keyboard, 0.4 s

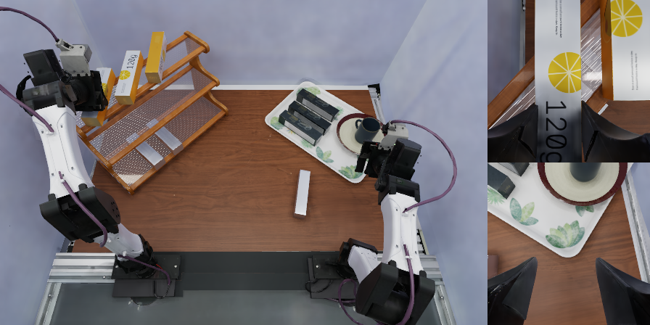R 399 786 454, 13 57 81, 99 0 -16, 67. L -409 636 563, -1 63 78, 100 1 0, 39. Camera 966, 1 87 49, 100 -1 0

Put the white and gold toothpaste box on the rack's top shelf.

L> d3 r24 w2 i4 e1 j1 z28
